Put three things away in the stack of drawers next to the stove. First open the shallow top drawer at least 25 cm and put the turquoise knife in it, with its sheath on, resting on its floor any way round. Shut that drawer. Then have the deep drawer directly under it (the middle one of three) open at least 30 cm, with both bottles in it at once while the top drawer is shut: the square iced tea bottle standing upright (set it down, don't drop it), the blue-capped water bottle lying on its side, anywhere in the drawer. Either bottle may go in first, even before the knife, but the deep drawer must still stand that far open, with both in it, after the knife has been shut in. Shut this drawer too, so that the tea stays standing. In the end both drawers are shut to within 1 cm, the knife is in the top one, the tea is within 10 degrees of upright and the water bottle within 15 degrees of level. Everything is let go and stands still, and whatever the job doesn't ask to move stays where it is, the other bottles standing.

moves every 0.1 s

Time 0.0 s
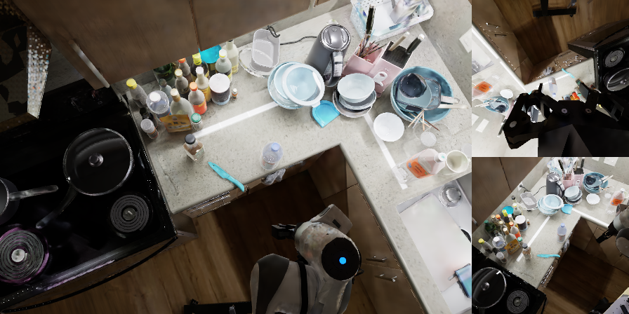C577 R546745256495598519400495500088e519678127

R496511502501502503500
R491522504502503505500
R486534507503505509495
R483542508503507511495
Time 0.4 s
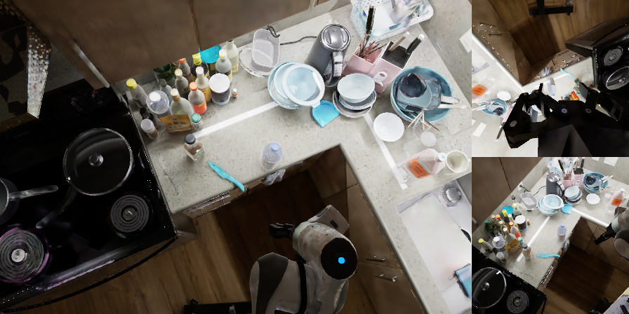C577 R545749257492598520400492502087e519678127

R482545509504508512500
R481546509504508512500
R480545509504508513500
R480545509504508513500
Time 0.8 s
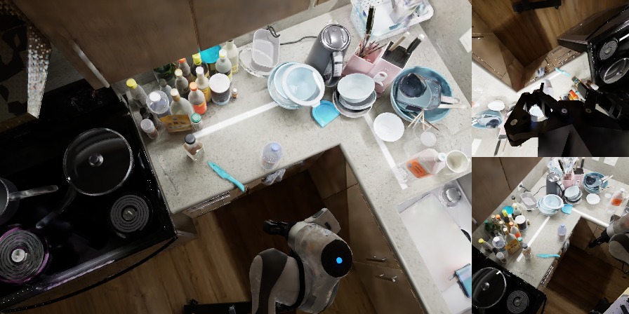C577 R540763259482596523402480509083e519677130

R485533507504506510500
R486533507504505509492
R485534508505504510492
R483539509505505511494
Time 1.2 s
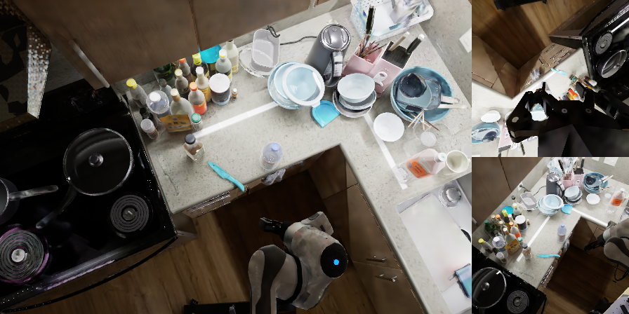C577 R534776261473592528407468516074e520677134

R487532507504504508500
R488534507504504508500
R486535509505504509500
R484540510505505510500
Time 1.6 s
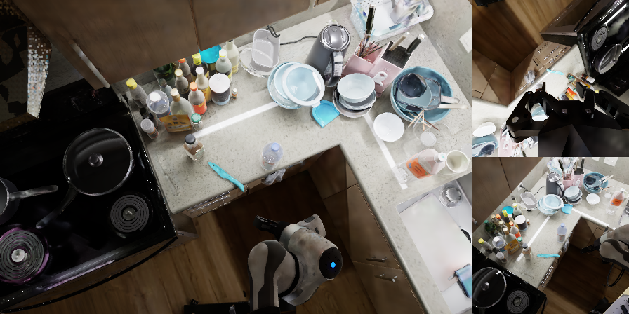C577 R529786263465588532411458520075e521677140

R489533508504504507500
R490535508504504507492
R489536509504505508492
R487541510505506510495
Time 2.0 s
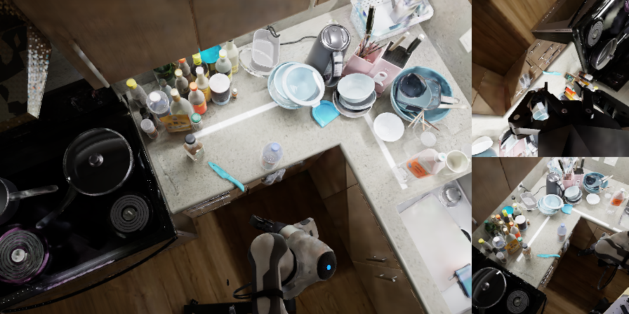C577 R524797265458583537417448523066e520678148

R491534508504504506500
R492537508503504506500
R490537510504505507500
R488540513505506509500
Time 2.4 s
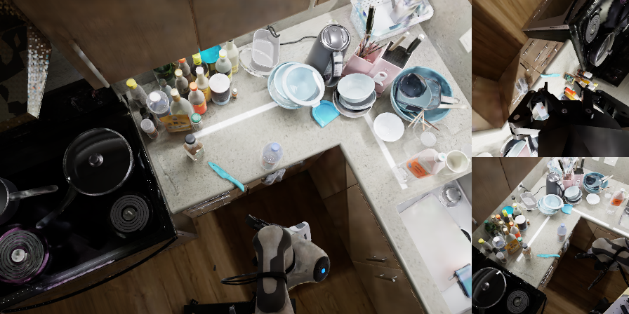C577 R520808266453578542424441526066e518680157

R491533511504504506500
R490535513503504507492
R488535516504504508492
R485539517505505510494
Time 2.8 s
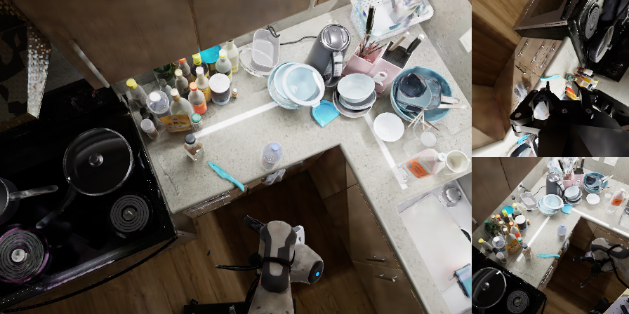C577 R516819267450573546431434529058e515683168

R489533515504503508500
R489536515504504508500
R489537516505504509500
R487541517506506510500
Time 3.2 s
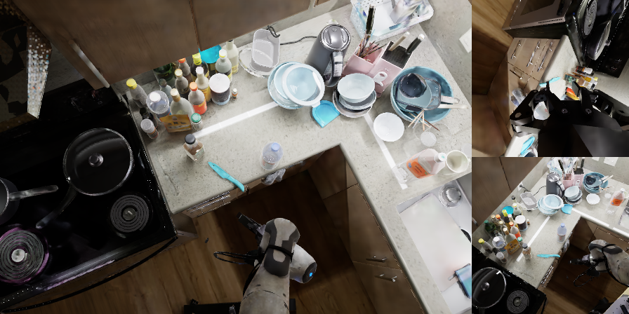C577 R511829269445567551439427531058e513689179

R492534514505504508500
R492536514504505508493
R491537516505505509493
R489541517506506510495
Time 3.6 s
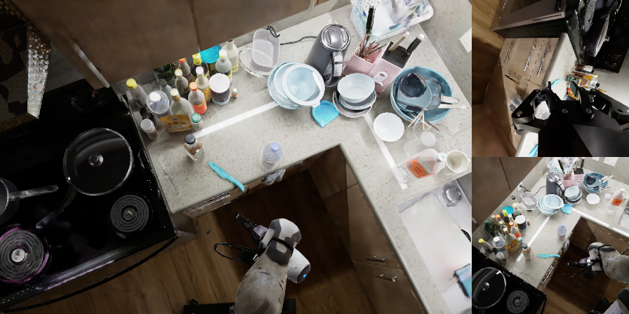C577 R508839271443561554447422532051e512695188

R492534515505505508500
R492538514504505508500
R491538515505506509500
R488541517506507510500
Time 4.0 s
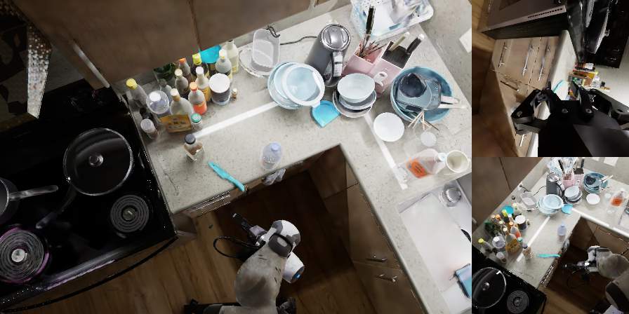C577 R503851273440553560457416533051e512706199

R492534514505505508500
R491538514505505508492
R491539515505506509492
R488542516506507511494
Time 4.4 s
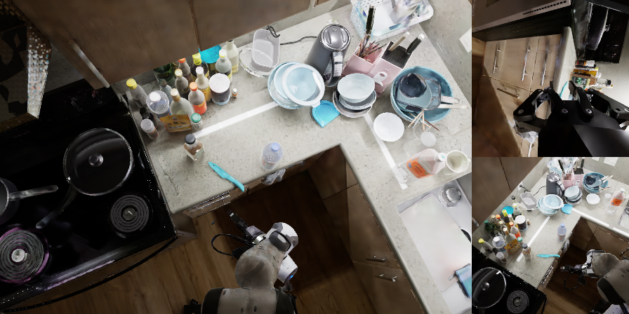C577 R499861275439546564467411532043e513717207

R491535513505506509500
R492535513505506508500
R494532513505506507500
R494528514505506507500
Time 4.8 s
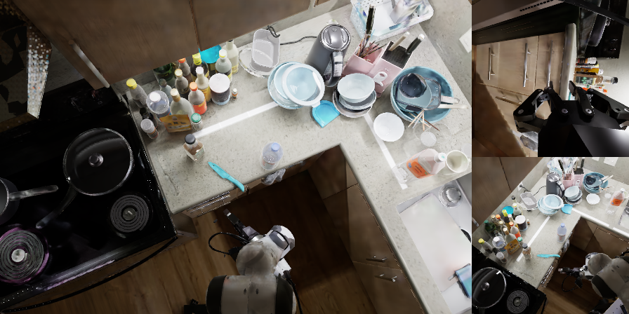C577 R495871276438540568476408532043e514729212

R495525513505505506500
R496522512504504506500
R499515510504504504500
R500511510504504503495
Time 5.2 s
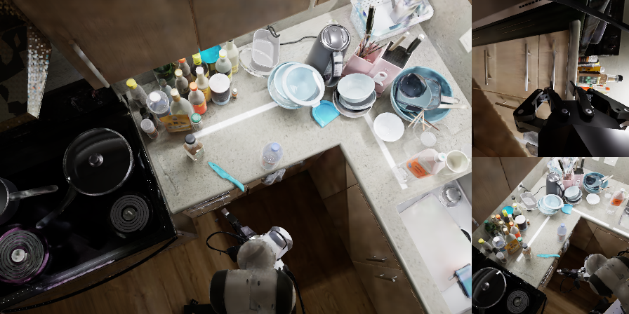C577 R493877278438536570482407531043e515736215

R500509509503504503495
R500508508503503503500
R500508508503503503500
R500508507503503503500
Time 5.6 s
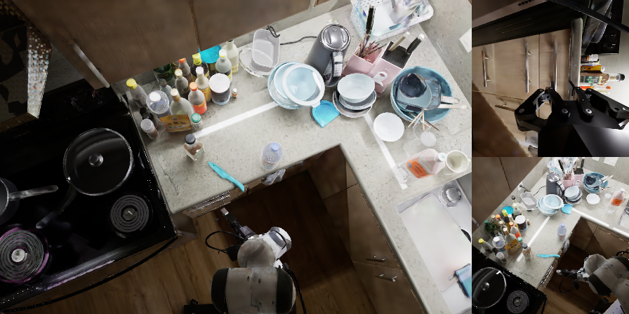C577 R492880279438533571484406530038e516740216

R500509507503504503500
R501507507503504502500
R501504506503503502500
R502502506503502501500
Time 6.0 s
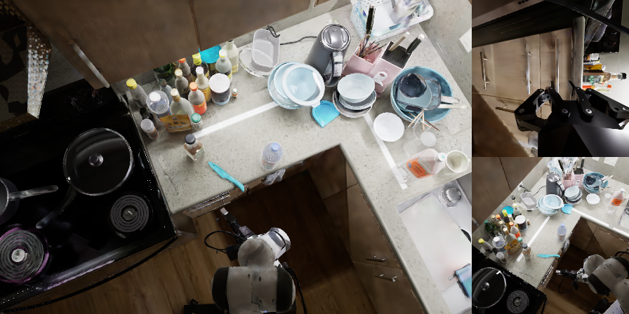C577 R491883279438532572487406530038e516743217

R503500506503502501500
R504499505503502500500
R503498505503502500500
R503499503
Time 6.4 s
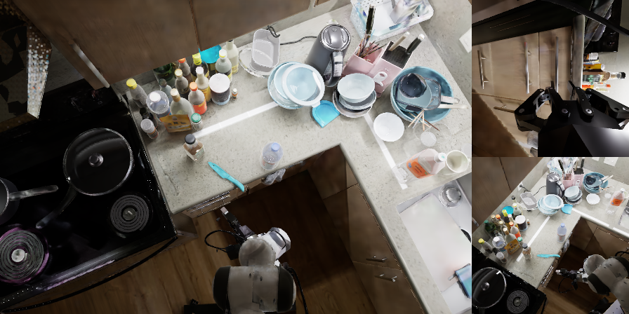C577 R491883280439531573487405529038e517744217

R502500502
hold
hold
hold
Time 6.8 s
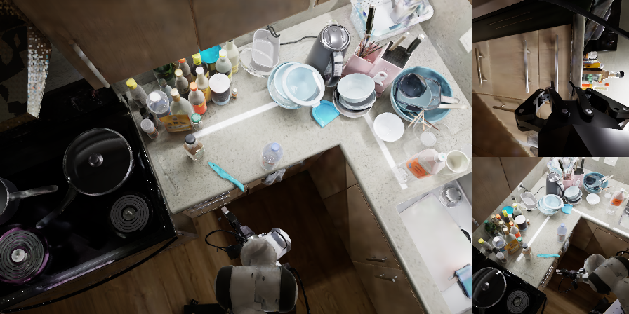C577 R492883281440530574487405528038e518744217

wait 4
R494503506
R489506512
R481511519
R476516524
R473521527498500499500
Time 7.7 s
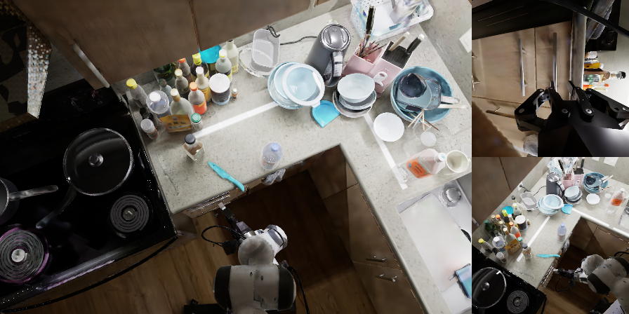C577 R489883285440528575489404526038e517746217

R472523528497500499500
R475522525497499499500
R478520522497499499500
R487516514496500500492
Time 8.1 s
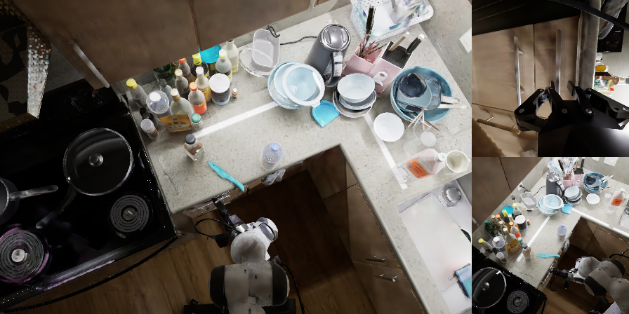C577 R480887293440527575488404525037e514752218

R493512508496500500492
R498509503496500500494
R499507502496500500500
R500506501496500500500
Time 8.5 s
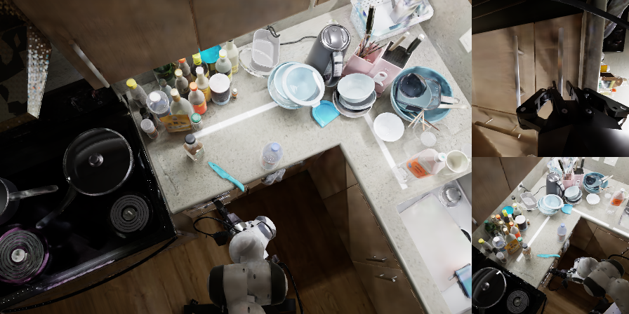C577 R479889294440528575488404525030e513754218

R499505501496500500500
R499504500497500500500
R498503500
R498502499
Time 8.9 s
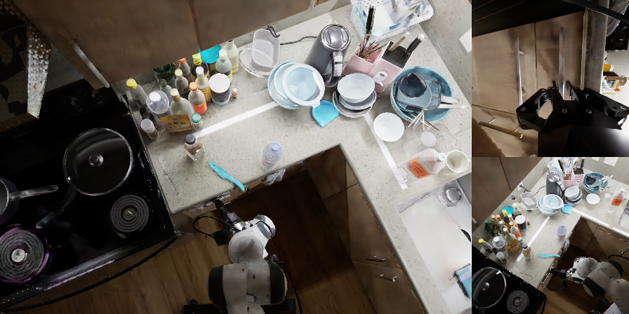C577 R479890294441529575488405528030e513754218

hold
R501500499500499500470
R502500500500500500470
R502500500500500500474
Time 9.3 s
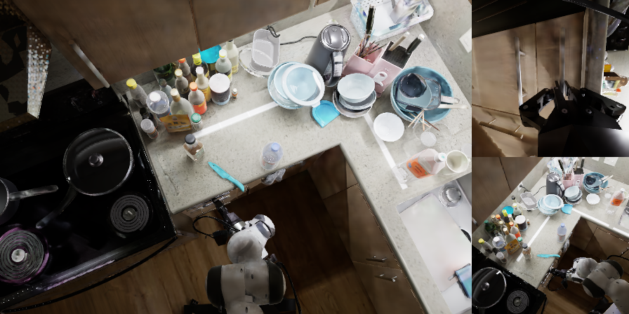C577 R479890295440530575488405528015e512754218

R501500500500500500483
R502499497499500500488
R502499497499500500488
R502499497499500500488
R502499497
R502500497
R502499497
R502499497
R506500486496500498490
R511500475492500497490
R517500461487500495490
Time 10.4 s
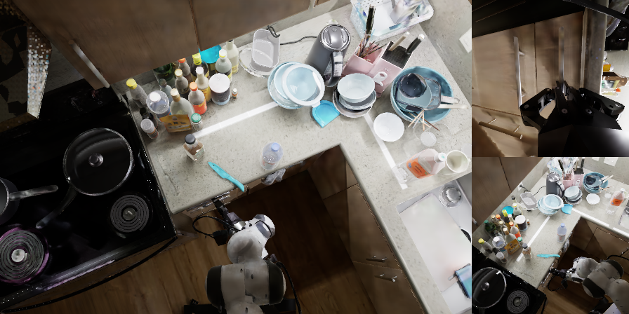C577 R479889295440530575488405528013e512753218

R522501448483500493490
R526501440481499492490
R528501434480499491490
R529501431479499491490
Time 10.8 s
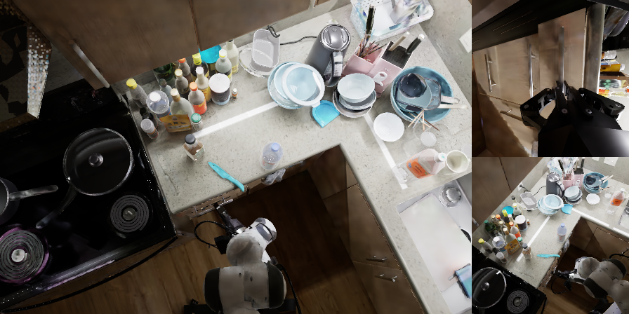C577 R483890286443542571483410540013e511745217

R530501429479499491490
R524501442483499493490
R524501442484499494490
R524501441484499494490
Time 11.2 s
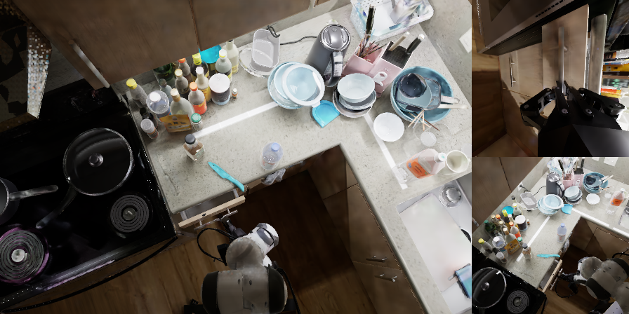C577 R488890273446555564478418552013e510737215

R526501437482499494490
R522501447485499495490
R523501444485499494490
R524501441485499494490
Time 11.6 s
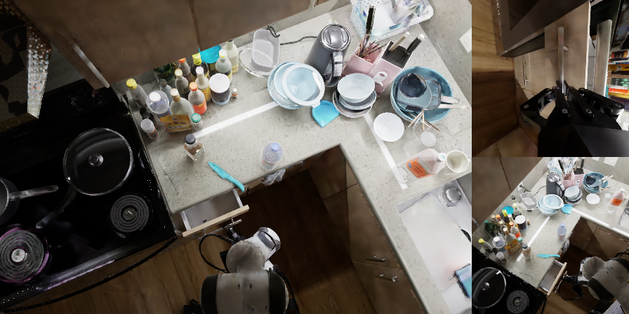C577 R493890262449565557474426562013e510732214

R526501436484498494490
R522501445487498495490
R523501443487499495490
R524501441486499495490
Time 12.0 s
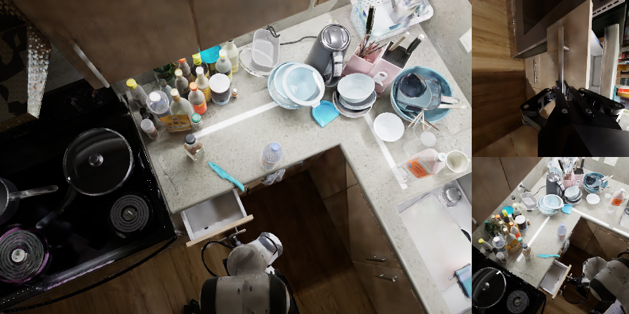C577 R497890252451571551472432567013e510728212

R525501436485499494490
R521501446487499495490
R522501443487499495490
R522501444487499495490
